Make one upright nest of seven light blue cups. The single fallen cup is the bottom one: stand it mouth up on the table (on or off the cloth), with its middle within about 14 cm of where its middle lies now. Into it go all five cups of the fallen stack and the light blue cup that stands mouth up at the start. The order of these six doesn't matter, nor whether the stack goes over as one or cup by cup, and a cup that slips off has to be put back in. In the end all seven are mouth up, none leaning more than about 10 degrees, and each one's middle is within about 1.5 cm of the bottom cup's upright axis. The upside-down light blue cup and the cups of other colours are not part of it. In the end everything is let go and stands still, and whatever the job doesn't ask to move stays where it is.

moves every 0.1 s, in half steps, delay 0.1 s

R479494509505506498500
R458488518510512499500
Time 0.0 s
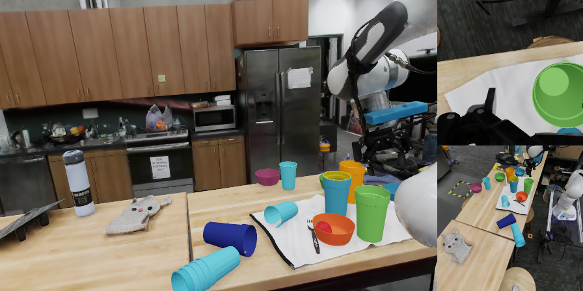C514 R618575418517595473402517498088e599469323

R430486527517520498500
R411484535523524497500
R411486533523526497500
R409492532523526497500
R410500530523528497500
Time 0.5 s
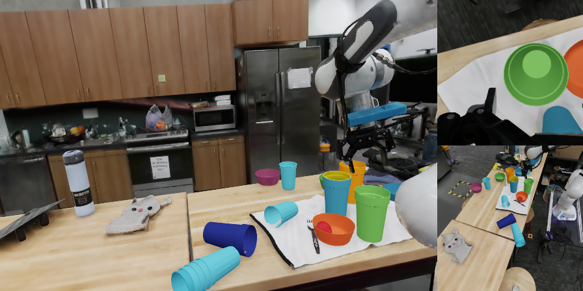C514 R606574424517597481402519510088e598469323

R410506530523528497500
R408516529523528497500
R408526529524530498500
R411532528522530498500
R412538526522530498500
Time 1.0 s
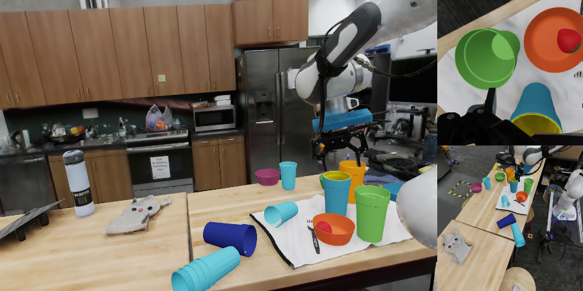C514 R589575431517598493406519529088e596469324

R411540528522530498500
R414540527522528498500
R415544528522528498500
R419546530521528496500
R423546530521528496500
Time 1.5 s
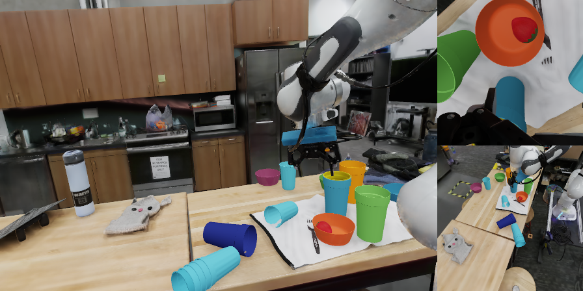C514 R573581437517598503413514546088e593468329

R423550530522528494500
R422550532522528494500
R423550535521528496500
R425550536521526496500
R434548536520524497500
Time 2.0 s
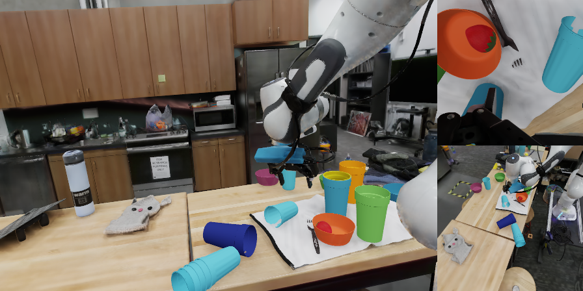C514 R557591442522596515423508563088e589469339

R442542534517522498500
R451536530514520499500
R463526525510514499500
R469520522507512499500
R474518518507510499500
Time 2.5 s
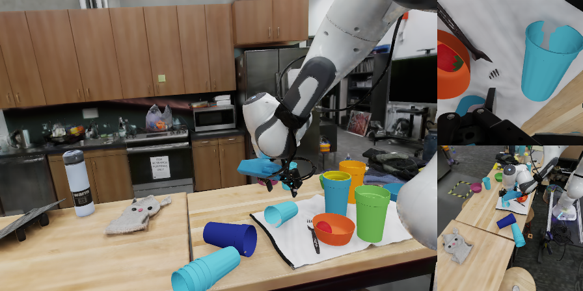C514 R549597445525595520429504571088e587471348

R475514516507510499500
R477514512507508499500
R477514512507508499500
R478512511507506499500
R478512511505506498500
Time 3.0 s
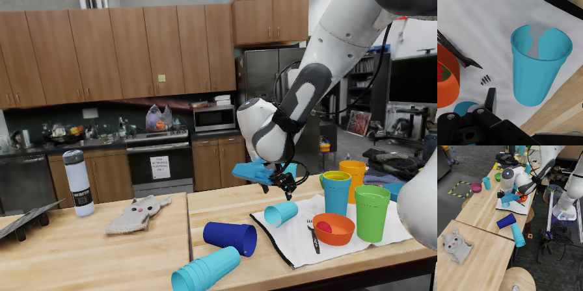C514 R546600447526594522433502574088e586472353

R482510508505504498500
R487506507
R493504505
R495500504
R495498504
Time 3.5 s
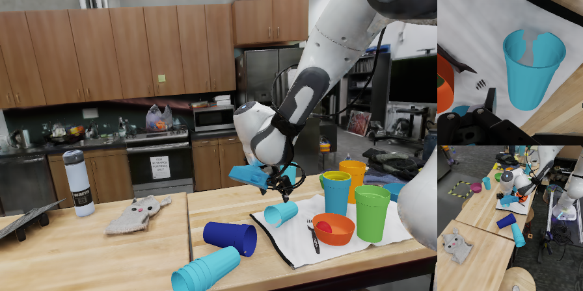C514 R544601448527594523434501575088e585473355

R495498504
R496500503
hold
hold
hold
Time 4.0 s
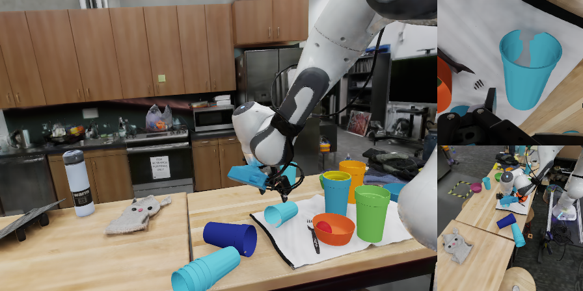C514 R544601448527593524434500575088e585473356

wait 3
R503504499
R503510499
R503516499497502501500
R501520498
R501518498
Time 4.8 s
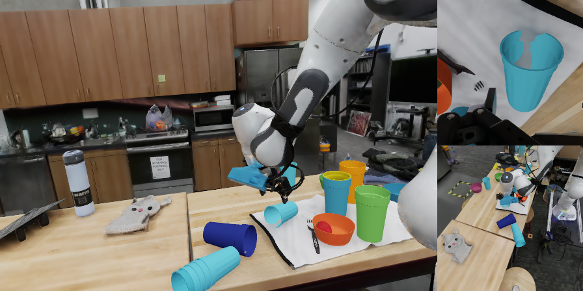C514 R544603448527593524435500576088e585473356

R500520500
R498520499498498503500
R497518501
R496518503
R496520503
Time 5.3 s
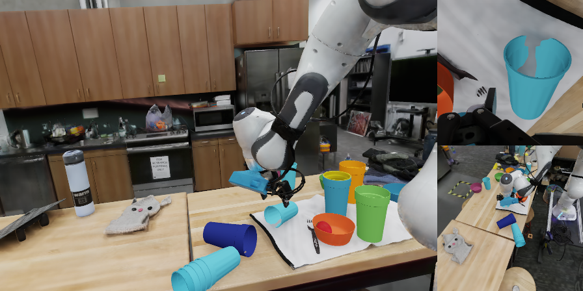C514 R545606448528594522435502576088e585474359

R495518502
R495520502
R493522501
R494520503
R492520502
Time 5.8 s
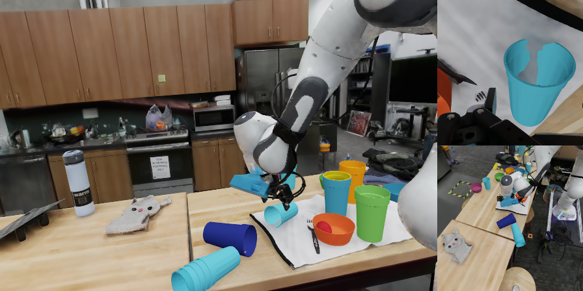C514 R545609448528594522435502576088e584475361

R494520503
R492518502
R492520502
R492522502
R492520502
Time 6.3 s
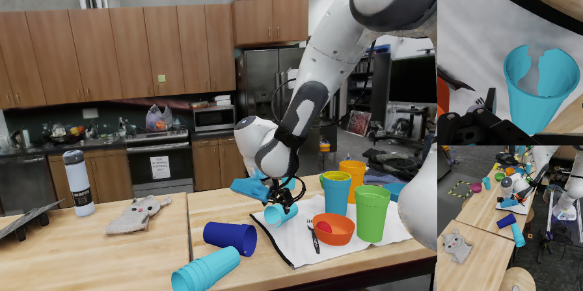C514 R545612448528594522435502576088e584476364

R492520502
R492520502
R492518502
R492520502
R492520502
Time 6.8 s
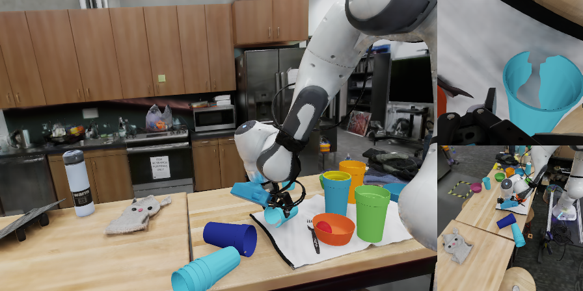C514 R545615448528594522435502576088e584477366

R492520502
R492520502
R492520502
R492516502
R492510502
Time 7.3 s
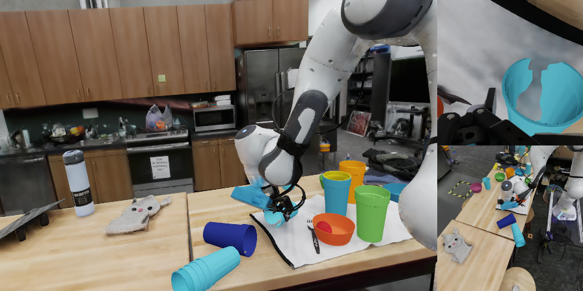C514 R545619448528593522435502576088e583479368

R492506502
R492502502
R493500501
R493500501
R496502500
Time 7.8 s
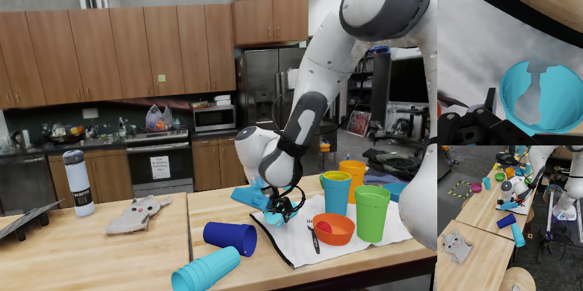C514 R545619448527594522435502576088e583479369

hold
R500502496
R500502496
R501500494
R503500495
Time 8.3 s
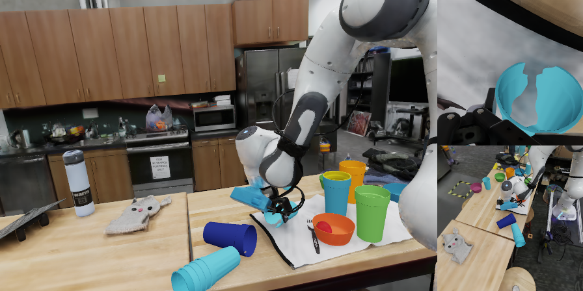C514 R544620449526594522434500575088e583479369

R502500497
hold
hold
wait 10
R501496498500500500460
R501498498500500500460
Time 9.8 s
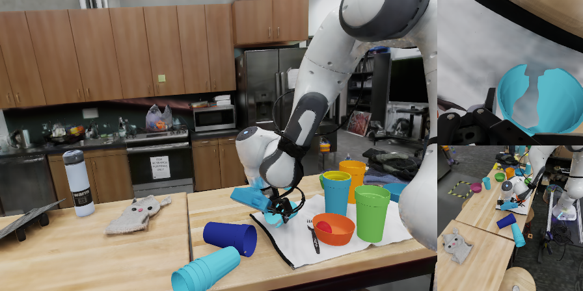C514 R544620448526594522434500575086e583479369

R501498498500500500460
R501500498500500500460
R500500500500500500460
R500500500500500500460
R500500500500500500460
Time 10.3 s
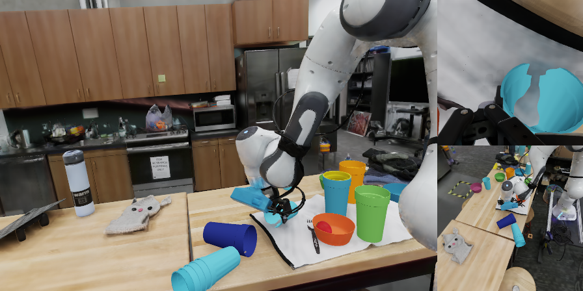C514 R544620448526594522434500575073e583479368

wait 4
R500488500498500503490
R499476502497502505490
R499458502490502513490
R498442503484502521490
R497434510476502530490
R495432513472500537490
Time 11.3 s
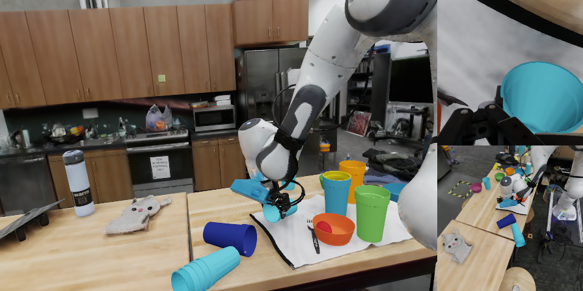C514 R543614449520596517437499577073e585477366

R493438521470500541490
R488444530469500542490
R481452538469500542490
R474458543467500543490
R468464549466500545490
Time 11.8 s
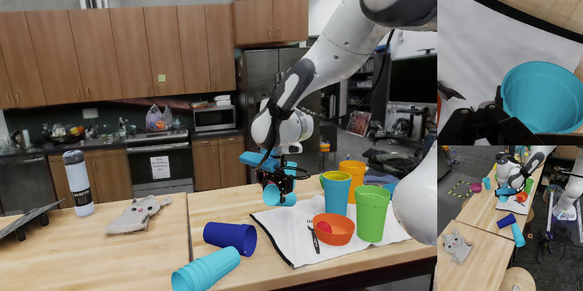C514 R543603453495600501440496580073e589475362

R463472555464498548490
R460480560463498550490
R458486566462500552490
R459488569463500553490
R458488571463500553490
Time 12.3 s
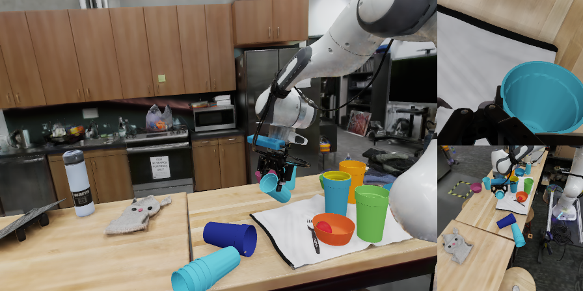C514 R541597461468593482444497583073e594480372

R457490568464500556490
R460492563465500554490
R466494552473500544490
R469496547477500542490
R470494541478500540490
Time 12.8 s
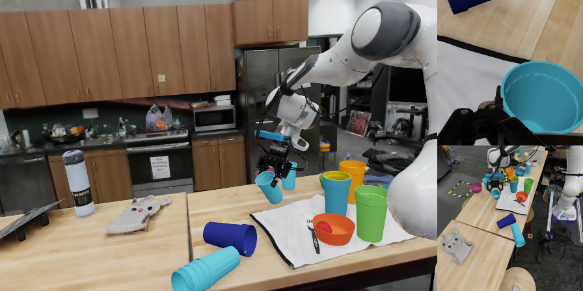C514 R538596468449580469446499584073e599489385

R472490537479500541490
R477488533483500534490
R482490531481502538490
R482492531479502541490
R484492528480502539490
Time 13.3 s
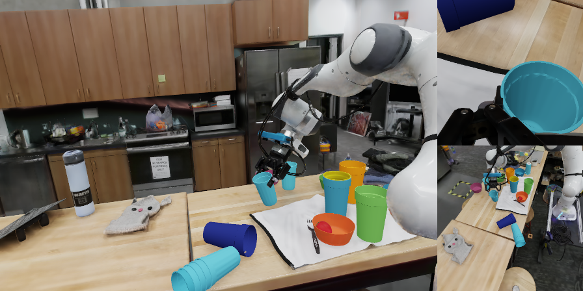C514 R535597472437568461448501585073e603498393

R487494527481502538490
R490494526483502539490
R489490524487502532490
R493488521493500526490
R494484519495500520490
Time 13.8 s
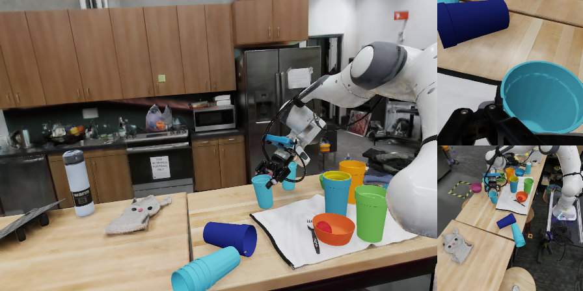C514 R534599473428554456449502586073e607506399

R493480517497500517490
R494480515498500515490
R497480514498500515490
R500488512498500512490
R502494508500500509490
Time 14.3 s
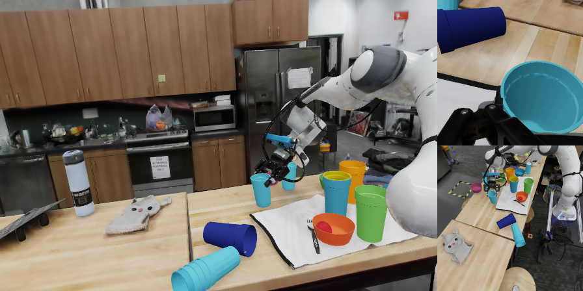C514 R533597475426550456449500586073e608508400

R502500505
hold
R497500498
R497498498
hold
